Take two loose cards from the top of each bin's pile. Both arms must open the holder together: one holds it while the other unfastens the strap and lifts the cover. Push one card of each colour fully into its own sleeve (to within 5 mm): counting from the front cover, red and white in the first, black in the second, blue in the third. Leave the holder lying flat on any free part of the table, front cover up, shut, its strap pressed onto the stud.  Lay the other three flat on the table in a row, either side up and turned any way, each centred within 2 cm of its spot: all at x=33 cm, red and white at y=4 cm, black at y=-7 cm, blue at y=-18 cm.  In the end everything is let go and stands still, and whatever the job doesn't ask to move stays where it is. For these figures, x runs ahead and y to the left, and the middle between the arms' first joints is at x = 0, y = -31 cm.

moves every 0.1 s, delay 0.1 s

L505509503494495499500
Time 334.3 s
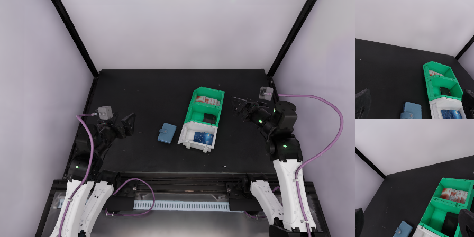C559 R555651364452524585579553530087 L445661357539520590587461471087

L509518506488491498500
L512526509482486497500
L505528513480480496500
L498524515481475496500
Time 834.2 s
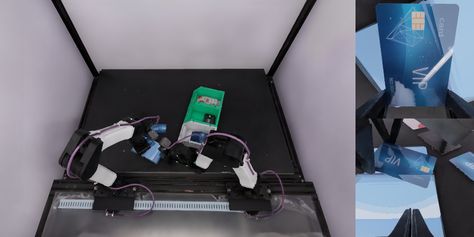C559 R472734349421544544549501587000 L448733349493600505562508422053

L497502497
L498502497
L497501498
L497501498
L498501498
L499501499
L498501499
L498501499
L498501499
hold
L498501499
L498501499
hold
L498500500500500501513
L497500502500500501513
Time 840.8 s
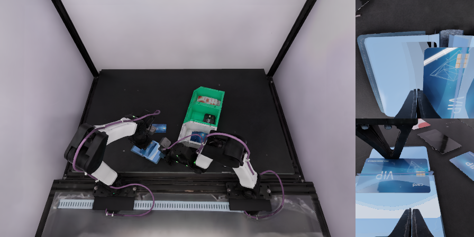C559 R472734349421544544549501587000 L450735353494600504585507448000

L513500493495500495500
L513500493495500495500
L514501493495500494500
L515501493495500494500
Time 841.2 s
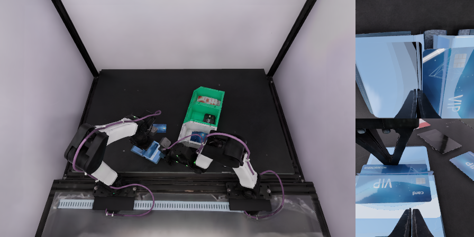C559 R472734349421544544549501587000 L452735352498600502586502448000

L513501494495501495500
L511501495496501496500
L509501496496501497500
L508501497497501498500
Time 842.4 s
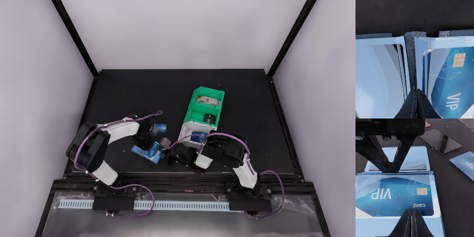C559 R472734349421544544549501587000 L455735350502600497585497448000

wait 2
L503500499
L504500498
L504500498
L504500498
L504500498
L504500498
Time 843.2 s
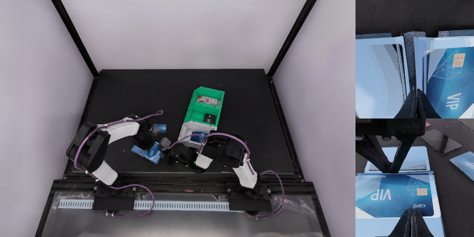C559 R472734349421544544549501587000 L455735350501600498586498448000

L504500498
L504500498
L504500498
L504500498
L500499500
L496498502
R501496500 L495489502
R500491500 L494481502
R508486493500500498514 L490479502496501493500
R515482487499501497506 L484481504494500487500
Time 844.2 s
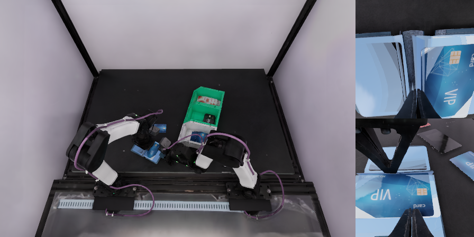C559 R473734349422546543549501587001 L456732350504600495585494448000

R526480479499501497507 L476486506493500485500
R530477473499501498500 L475490505492502485500
R523473475500501501500 L481492502494504487500
R523473476500502502500 L483493502493505487500
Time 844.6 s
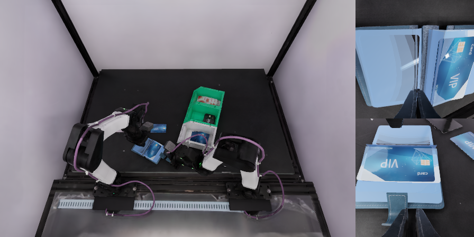C559 R483734340427556539547500588006 L451728353522597487584475453000

R524472478500503503500 L482496500492505487500
R521470482501504505500 L481497500492504488500
R510470491502504507500 L479496499491504486500
R498472501503504509500 L479494498490505483500
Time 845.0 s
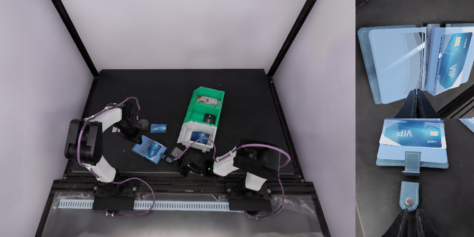C559 R492732332431562536546500589006 L447727354535591479579459455000

R493476506504504510500 L477494499488504481500
R491476506504504511500 L476494498488504479500
R489473507505504512500 L475499497490505484500
R489473507505504512500 L476502496493505488500
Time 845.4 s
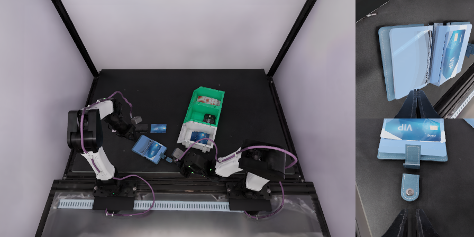C559 R493733332432564537547500588006 L441727358552580470570440461000

R489473506505503512500 L479502495495505493500
R489475505504502511500 L481503495497505496500
R489479504503501510500 L483504495497504498500
R491485503502500507500 L483505495497503499500
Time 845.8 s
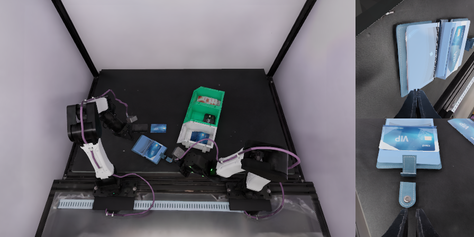C559 R492728333430559541550500587006 L437728360556576468565435460000

R494491501501500505500 L484505494497502500500
R496495500501499503500 L484505494497502501500
R498498500 L484505494497502502500
L483505494497502502500
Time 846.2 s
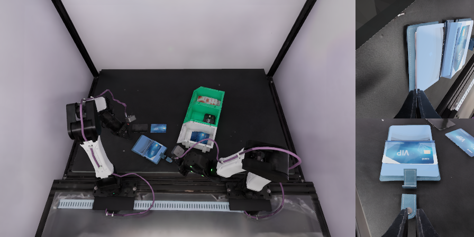C559 R490726334427554542550501587006 L435730361558575468564434460000

R501502499 L483505493497502502500
R501504499 L485504491497502502500
R501504499 L487503490497503503500
R501503499 L488502489496503503500
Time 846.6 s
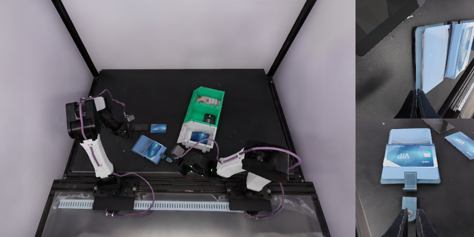C559 R490725334427554542550501587006 L434731362558575468563434460000

R501503499 L489502489496503503500
R501503499 L489502489496503503500
R501503499 L489502489496503503500
R501503499 L490502489496502503500
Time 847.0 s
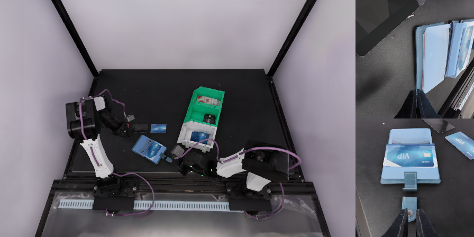C559 R490725334427554542550501587006 L433731362557575467563434460000

R501503500 L492501492497502502500
R501503500 L496501494
R502503500 L499500496
R502503500
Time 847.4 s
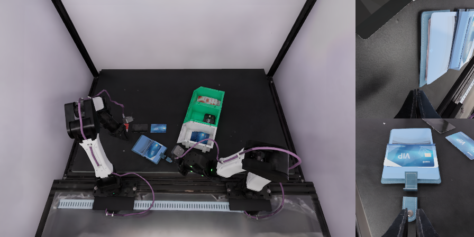C559 R490726333427554541550501587006 L431731360555575464564434460000

R501503500
R501502500
R501502500
hold
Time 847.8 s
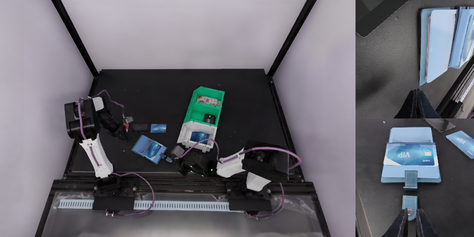C559 R490726333427554541550501587006 L431731360555575464564434460000

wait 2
R495507502500501500506
R489513504500502500506
R486515504500502500505
R481506506501502504500
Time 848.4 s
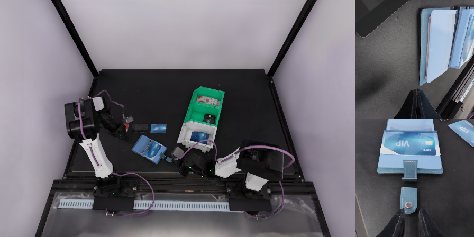C559 R492734333432561540550499587012 L431731360555575464564434460000

R478493507503502508500 L502503500
R478489507503502510500 L503505499
R482489505503502510500 L504508499
R484490504503502509500 L504511499
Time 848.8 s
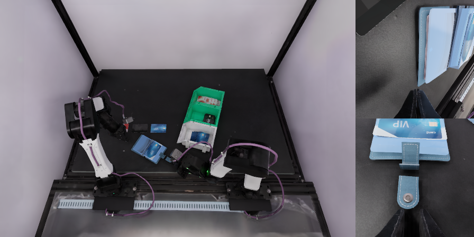C559 R490737334431560540550499587013 L431731359555575463564434461000

R487492504502502507500 L504512502
R489494503501502506500 L505512502
R491497502501502505500 L505512503
R492499502501502505500 L505512503
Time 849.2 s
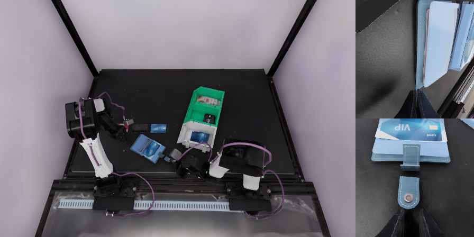C559 R488737334429557541550500587013 L431734358555575463564434461000

R493499502501502504500 L505510504
R495499501 L505507504
R497499500 L505505505
R497499500 L505504504
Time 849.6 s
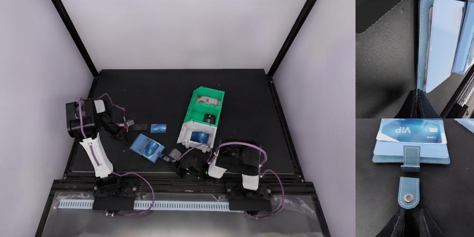C559 R487737334428555542550500587013 L431735358555575463564434461000

R497499500 L505503504
R497499500 L504503504
R497499500 L504503503
R497499500 L502502502
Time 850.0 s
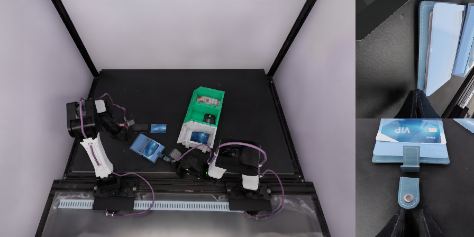C559 R487737334428555543551500586013 L432736358555575464564434461000

R497499500
R497499500
R498499500
hold
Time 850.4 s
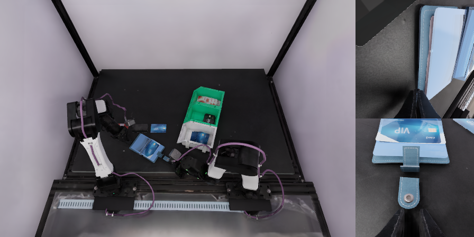C559 R487737334428555543552501586013 L433736359556575465564434461000

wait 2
R501495499 L497500502
R502491498 L494500504
R500486498 L491500506
R499481498 L488498509
R492481502 L489496509
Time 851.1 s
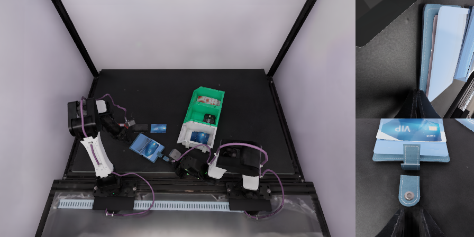C559 R487737333429557542551500586013 L432737359556575464564433462000

R487482506 L490495506
R485487508 L492495502
R487492508 L493496501
R492499507 L494497501
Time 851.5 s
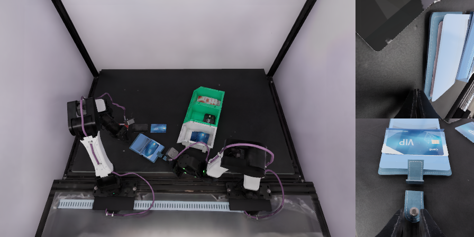C559 R483733335428555542551500586013 L431737361556575465564434461000

R496505506 L495498499
R500506504 L498500498
R499502503
R498500503
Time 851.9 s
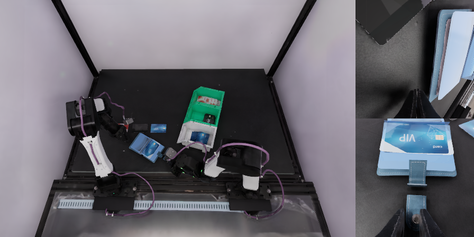C559 R482735335429557542551500586013 L430736361556575464564434461000

R498502503
R499504503
R500502503
R501502502
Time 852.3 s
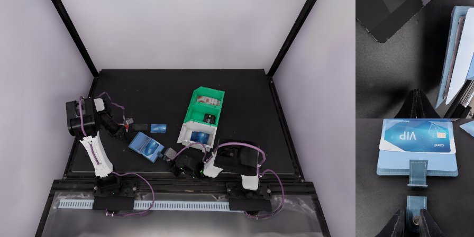C559 R481736335428555542551501586013 L430736361555575464564434461000

R502502502
R503502502
R503503503
R503503502
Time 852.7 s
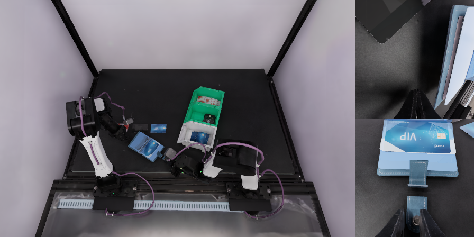C559 R481736335428554543551501586013 L430736361555575464564434461000

R503502501
R504502501
R504502501
R504503501
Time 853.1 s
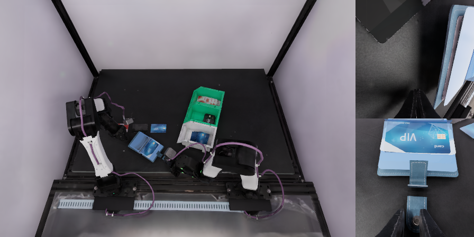C559 R481736335427554542551501586013 L430736361555575464564434461000

R504503500
R504503500
R503503500
R503502500
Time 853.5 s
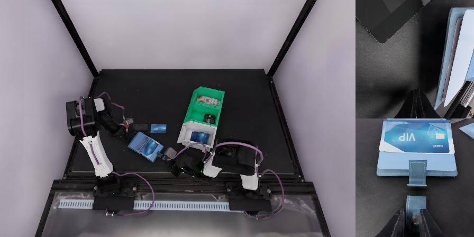C559 R481736335427554542551502586013 L430736361555575464564434461000

R502502500
R502502500
R502503500
R502505500
R502505500 L504500498
R502504500 L508500496
R502504500 L512500493
R502504500 L515499491
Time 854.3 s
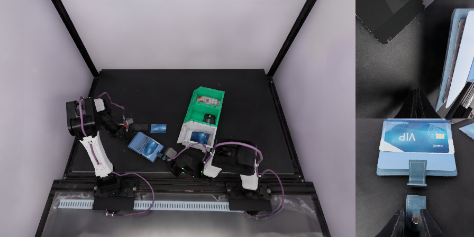C559 R481736335427553542551501586013 L430737360555575464564434461000

R502504500 L516497492
R502504500 L516495494
R502504500 L515491496503500500500
R502504500 L516487495
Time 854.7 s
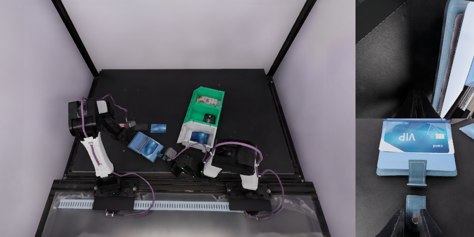C559 R481736335427553542551501586013 L433738358554576464565435460000

R502504500 L517481493
R501504500 L518477489499499497500
R502504500 L520473486498499496500
R501504499 L522472483497499496500
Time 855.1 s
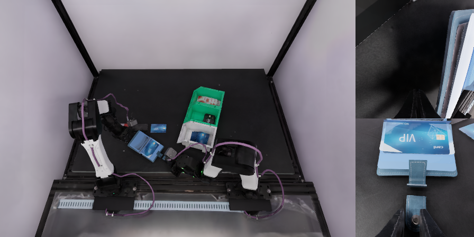C559 R481736335427553542551501586013 L436735358553578466566438458000

R501504499 L523471483496499496500
R502504500 L522471483496498497500
R501504499 L523475482497498497500
R501504499 L524478481497498497500
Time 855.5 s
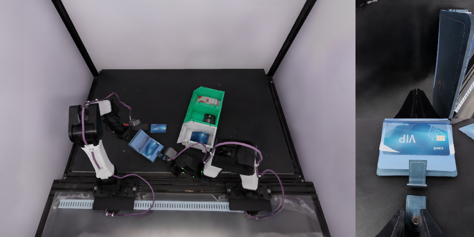C559 R481736335427553542551501586013 L441729355553577465565437457000

R502504499 L526481481497498497500
R502504500 L527484482497498497500
R501504500 L527487482497497498500
R501504499 L526490483498497498500
